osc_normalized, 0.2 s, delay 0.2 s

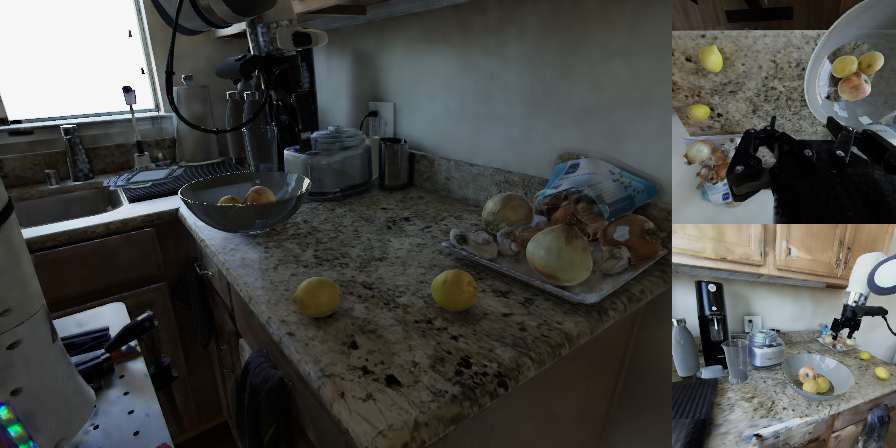R 471 196 202, 11 -1 -99, 5 100 0, 88. Camera 112 -483 345, 51 78 -37, 83 -56 -4

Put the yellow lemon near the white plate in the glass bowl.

[-0.112, -0.255, -0.134, 0.001, 0.034, -0.060, -1.00]
